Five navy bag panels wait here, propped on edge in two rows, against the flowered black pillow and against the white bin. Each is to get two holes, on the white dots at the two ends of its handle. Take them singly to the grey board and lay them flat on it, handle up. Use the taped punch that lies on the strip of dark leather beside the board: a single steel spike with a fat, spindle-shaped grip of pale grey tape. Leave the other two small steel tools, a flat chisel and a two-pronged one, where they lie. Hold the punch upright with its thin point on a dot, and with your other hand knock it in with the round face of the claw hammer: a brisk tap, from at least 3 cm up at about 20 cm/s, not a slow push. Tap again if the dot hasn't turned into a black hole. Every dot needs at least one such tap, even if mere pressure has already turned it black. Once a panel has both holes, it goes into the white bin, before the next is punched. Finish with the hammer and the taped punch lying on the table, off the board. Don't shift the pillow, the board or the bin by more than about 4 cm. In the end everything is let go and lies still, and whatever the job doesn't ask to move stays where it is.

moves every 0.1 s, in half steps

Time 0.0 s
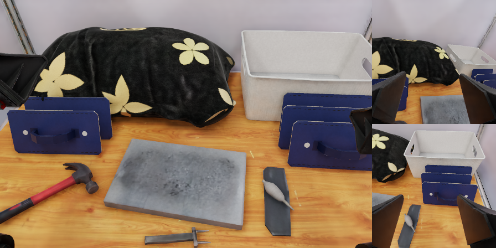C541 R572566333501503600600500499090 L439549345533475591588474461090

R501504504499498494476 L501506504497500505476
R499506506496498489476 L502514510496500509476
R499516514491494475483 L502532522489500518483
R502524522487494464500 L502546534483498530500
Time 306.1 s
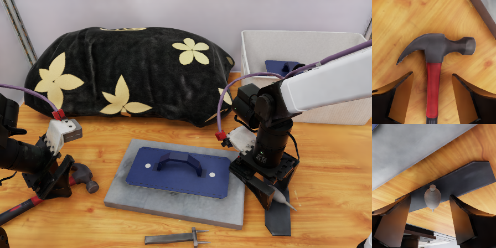C541 R545636342499600501571500570065 L428634352547580538564499423065

hold
hold
hold
hold
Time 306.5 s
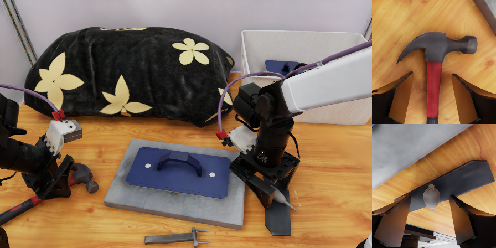C541 R546636342499600501572500570065 L427635352546581538565499424065

hold
hold
R500500498498500500460 L502498500500502500460
R500500498498500500460 L502498500500502500460
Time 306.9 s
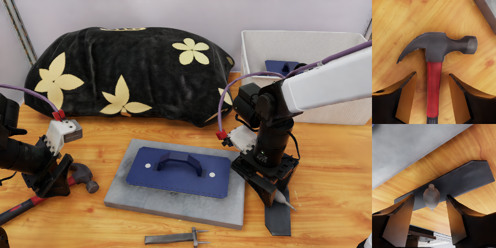C541 R546636342499600501572500570040 L427635352546581538565499424041

R500500498498500500460 L500498500500500500460
R500500498498500500473 L500498500500500500473
R500500498498500500476 L499498504500500500477
R500500498498500500477 L497498505500500500478
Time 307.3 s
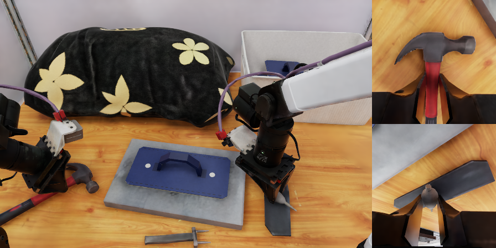C541 R546636342499600501572500570024 L428635352546581537564498423023

R500500498498502500477 L497498505502500500478
L497498505
R500492498500500502490 L501484504504502501490
R500484500503498506490 L503468504508504501490
R498462500509496515490 L507428505517508503490
R496442503514492522490 L511388506525512503490
R494424501520490529490 L519350515537518503490
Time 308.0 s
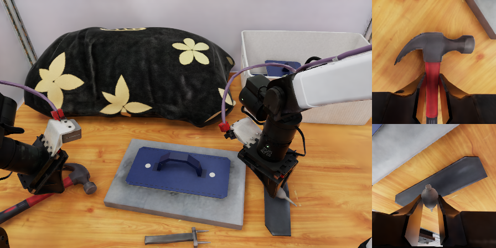C541 R545630344492600506571501570024 L428629349545581538563501422022

R493420495518486533490 L521326527545520504490
R488436492517484536490 L529338525547522503490
R482450491515482536490 L538360517545524502490
R482474491509484527490 L533404512533520502490
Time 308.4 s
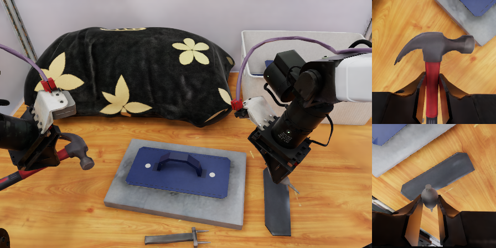C541 R545619344475596516567505574024 L432610351547574548555518418022

R473484497511484528490 L539422515537520503490
R466486502514484530490 L546426526547520503490
R461484509519484537490 L557418534560524505490
R453476521528482542490 L563416541568524504490
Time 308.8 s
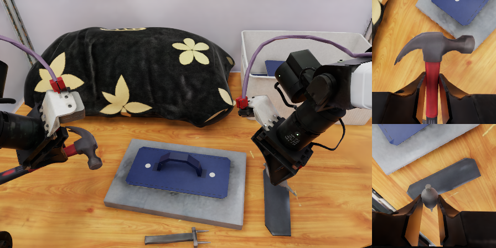C541 R542618343463591518562510578024 L439605350550570551543531415022

R450474528531482545490 L561422546569520501490
R448472528533482545490 L560422550569518501490
R447470530533482547490 L561414554573516499490
R445466531533482547490 L562402558577516496490
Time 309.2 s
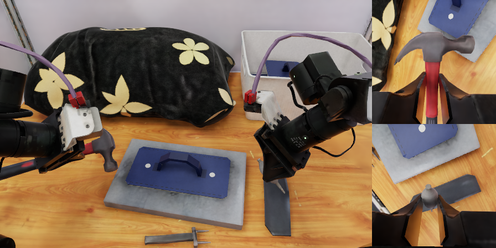C541 R538616344446581524556513582024 L448604350555563555528548417022

R443464531533480549490 L564394559580518495490
R443462531535480548490 L564386559582518493490
R445460531535480548490 L566380559584518492490
R445456531537480548490 L569372556586520490490
